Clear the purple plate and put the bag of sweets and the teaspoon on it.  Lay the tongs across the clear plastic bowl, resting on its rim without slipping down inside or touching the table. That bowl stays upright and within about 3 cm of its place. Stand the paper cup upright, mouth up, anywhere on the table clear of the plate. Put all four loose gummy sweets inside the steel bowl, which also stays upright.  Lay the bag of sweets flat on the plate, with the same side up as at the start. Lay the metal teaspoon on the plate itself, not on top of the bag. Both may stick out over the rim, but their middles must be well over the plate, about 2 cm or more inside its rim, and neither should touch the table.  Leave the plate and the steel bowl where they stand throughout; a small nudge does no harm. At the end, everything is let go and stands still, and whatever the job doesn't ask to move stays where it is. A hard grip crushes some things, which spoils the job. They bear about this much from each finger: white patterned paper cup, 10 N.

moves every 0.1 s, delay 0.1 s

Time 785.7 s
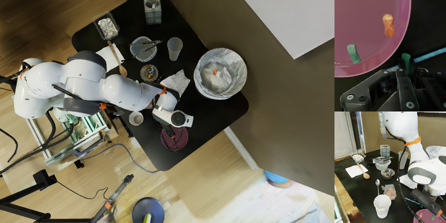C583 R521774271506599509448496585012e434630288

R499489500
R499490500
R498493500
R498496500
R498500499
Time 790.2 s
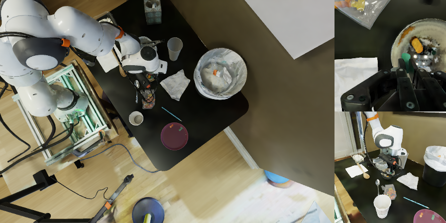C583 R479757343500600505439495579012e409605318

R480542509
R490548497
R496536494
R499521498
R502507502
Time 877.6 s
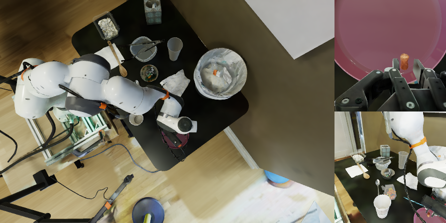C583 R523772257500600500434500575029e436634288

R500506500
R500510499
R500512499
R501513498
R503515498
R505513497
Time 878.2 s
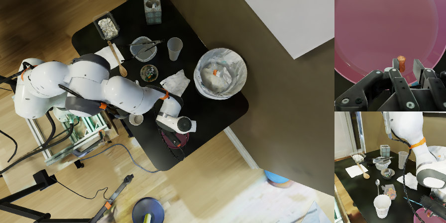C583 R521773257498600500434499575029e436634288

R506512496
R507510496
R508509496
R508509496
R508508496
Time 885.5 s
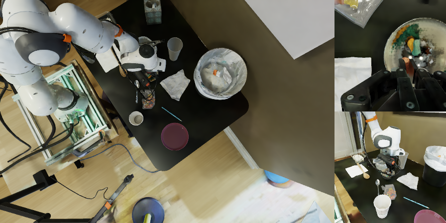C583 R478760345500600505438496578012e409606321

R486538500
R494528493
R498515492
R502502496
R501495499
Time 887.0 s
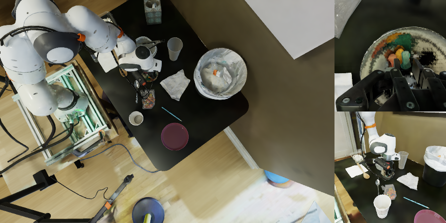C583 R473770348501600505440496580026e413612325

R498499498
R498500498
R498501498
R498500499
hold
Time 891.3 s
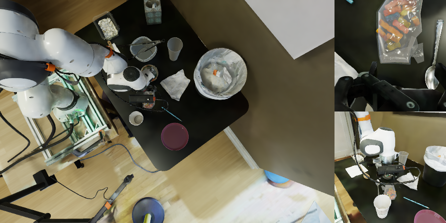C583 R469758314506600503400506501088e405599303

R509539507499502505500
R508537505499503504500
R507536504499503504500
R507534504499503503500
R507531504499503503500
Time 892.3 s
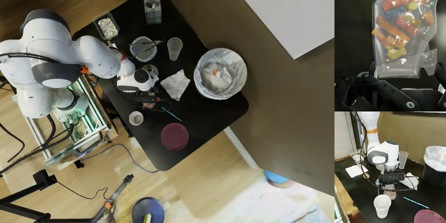C583 R470774316499600502400499501088e419610307

R505512503
R505511503
R505511502
R505510502
R505510502
R504509502500502501460
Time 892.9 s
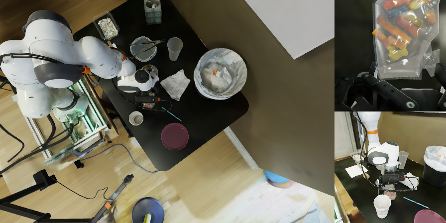C583 R471775316499600502400499501088e420611307

R503507502500501501460
R501505501500501501460
R500501500500500500460
R499500500500500500460
R499500500500500500460
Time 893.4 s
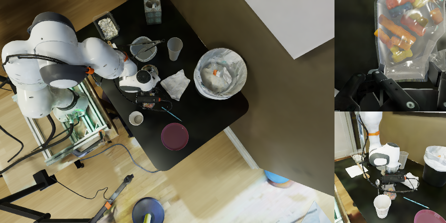C583 R472777317498600502400498503067e421613307

R499500500500500500460
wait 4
R499487500
R499473500
R499459500
R498447500
R493453498
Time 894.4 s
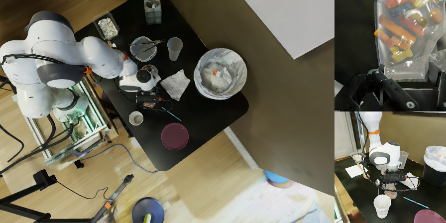C583 R474774317499600502400499503067e420612307

R490464497
R487476497
R486486496498500502490
R487490496498500503490
R489490497
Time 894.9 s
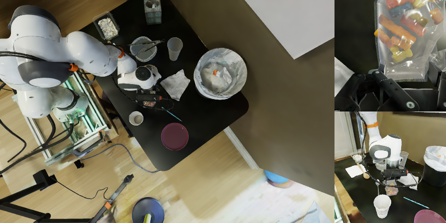C583 R474766317500600503400500503067e414606306

R492490498
R496491498
R498494498
R499497498
hold
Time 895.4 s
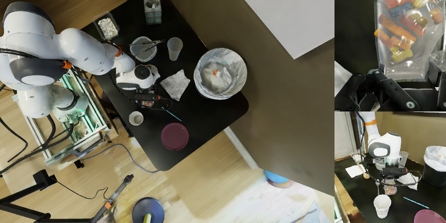C583 R472763317498600501400498503067e411603306

R500502500
R501503501
R501503501
R502503501
R502502501
R502502501
R502502501
R502502501
R502502501
R502502501
R502502501
R502502501
R502501501
R502501501
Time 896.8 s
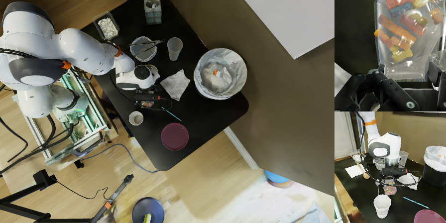C583 R471763316497600501400497503067e411603306

hold
hold
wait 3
R510500485
R520500471500502499490
R534500450500503499490
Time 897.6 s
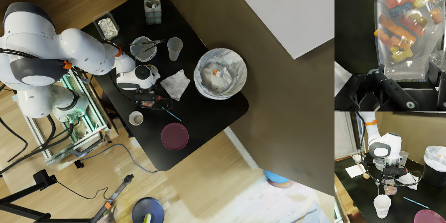C583 R473763316498600501400498504067e412604306

R544501433500503499490
R549502423500502500490
R551503421500502500490
R551503423500502500490
R551504426501502501490
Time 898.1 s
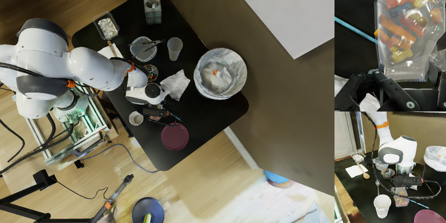C583 R489763292501600501401501512067e417608296

R552504428501501501490
R553505429501501501490
R552506431501501500490
R551507433501501500490
R540518448501501502490
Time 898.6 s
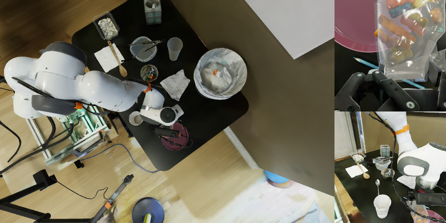C583 R507762264502600501402502518067e425616286

R530528463501500503490
R519532481501498503490
R512532493501497503490
R507527499502497503490
R505522500502497503490
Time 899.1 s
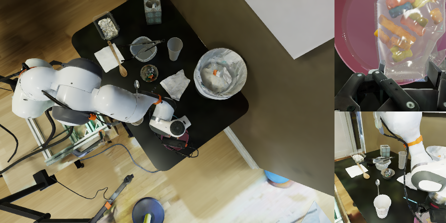C583 R515771253500600500402500520067e431627280

R504512500502497502490
R504506500502497501490
R503501500502497501490
R502499500502498501490
R501499500502498501514
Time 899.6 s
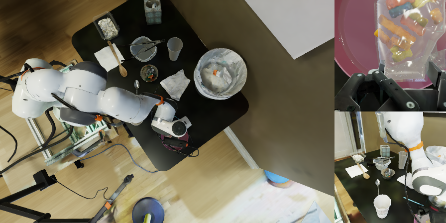C583 R516775253499600500402499520067e434632280

R501499500502498501512
R501500500501498500512
R500501500501499500505
hold
hold
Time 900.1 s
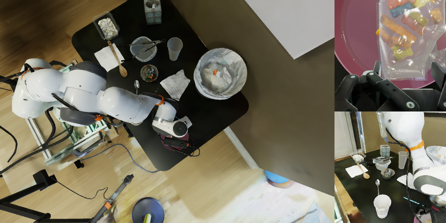C583 R516775253498600501402498518079e434632280

hold
hold
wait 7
R500481500
R501463500
R487455514500499499460
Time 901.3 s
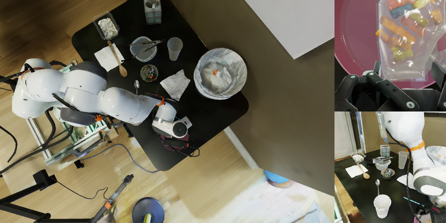C583 R516774252498600502402498518079e433631280

R471451528500498499460
R447461549500497499460
R429472564500496498460
R420480571499496496470
R415483574499497495479
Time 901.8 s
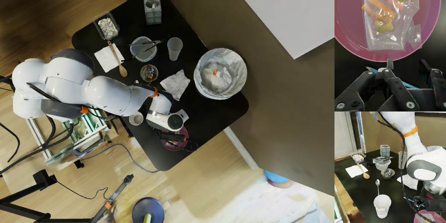C583 R508763264499600503401499514041e426618285

R414483574499497495489
R415481572499498495500
R417479571499498494500
R418478570500498494500
R419479569500498494500
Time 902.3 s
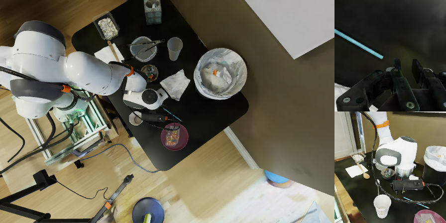C583 R482761291502600502400502508024e414605296

R419479568500498494500
R426480562500498494500
R432481558501498494500
R447482543501499494500
R460484530501500495500
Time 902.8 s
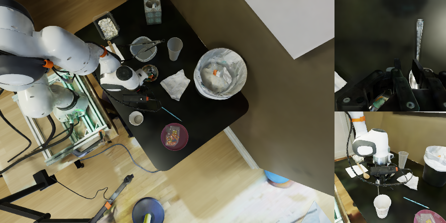C583 R457758316505600502400505502024e402597305

R475487515501501495500
R486489505501502496500
R492490499501503496500
R495491498500503497500
R495492499500502497500
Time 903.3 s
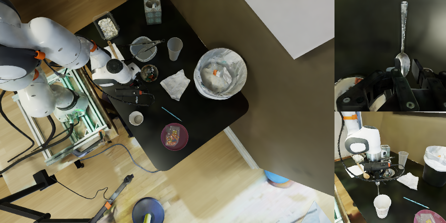C583 R450757321507600502400507501024e396594307

R494492500501502497500
R494493502
R495495501
R497496500
hold
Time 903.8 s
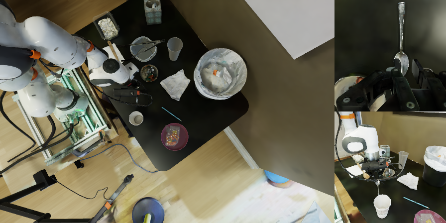C583 R449755321510600502401510503024e394593307

hold
R502501500
R502502500
R501502501
R501502501
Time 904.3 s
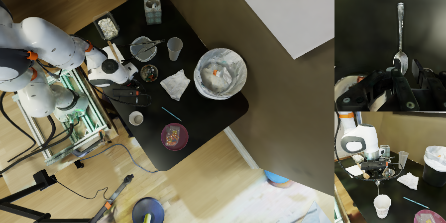C583 R449754321510599503401510504024e393593306

R501502501
R501502500
R502502500
R502502500
R502502500
R502502500
R502502500
R501502500
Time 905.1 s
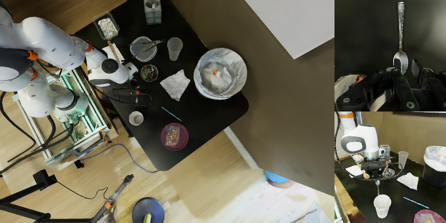C583 R449754321510599503401510503024e393593306

R501502499
hold
hold
hold
hold
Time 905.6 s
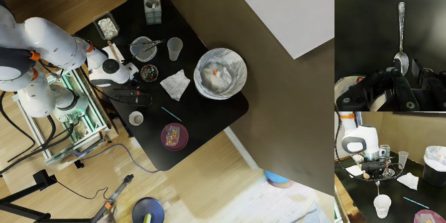C583 R449755321510599503401510503024e395593307

hold
R503511496498497501500
R506524491497494502500
R506532490497493503500
R506537489497494504500
R504537492497496504500
R503535496498497504500
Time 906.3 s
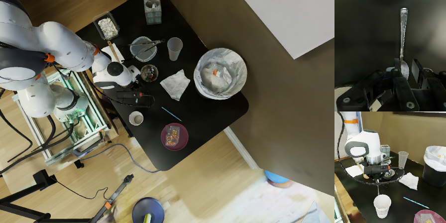C583 R450762318506600500400506499024e402598308

R501531500498498504500
R501528501498499504500
R501521501499499503500
R502516502
R501512502
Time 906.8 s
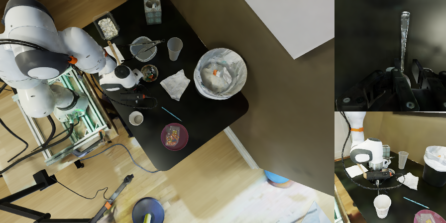C583 R450772317501600498400501498024e412605311

R501509502
R501506502
R501504502
R501503502
R501502502500499500500
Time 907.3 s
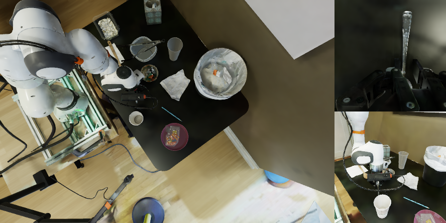C583 R450775317500600498400500498024e414607312

R500501502
R500501502
hold
hold
R500500501500499500476
R500500501500499500476
